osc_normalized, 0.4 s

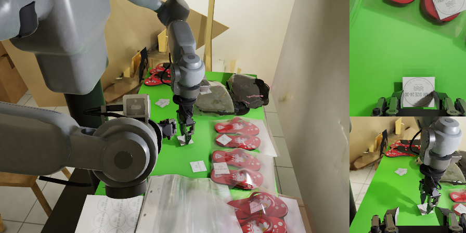R 302 -240 300, -4 83 -56, 99 12 9, 58. L 351 -3 29, 0 -2 -100, 44 -90 1, 48. Camera 417 -737 748, -11 76 -64, 99 14 0

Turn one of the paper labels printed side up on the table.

[0.000, 0.000, 0.000, 0.000, 0.000, 0.000, -0.32, 0.007, 0.006, -0.072, -0.003, 0.005, 0.003, -0.01]
